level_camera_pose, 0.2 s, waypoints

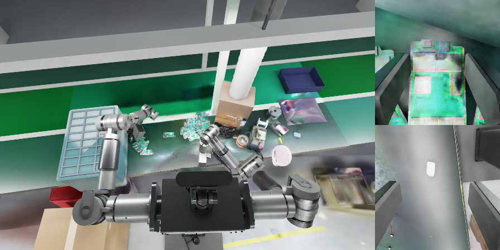R 88 1238 439, -1 100 -1, -7 -1 -100, 46. L -395 1277 612, -43 87 -26, -46 4 89, 37. Camera 1295, 0 87 49, 100 0 0
R522809360499600499493499400046 L401819403457587474454504589037

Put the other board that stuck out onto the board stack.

R522809360499600499494499400045 L408814405458587474453504588026
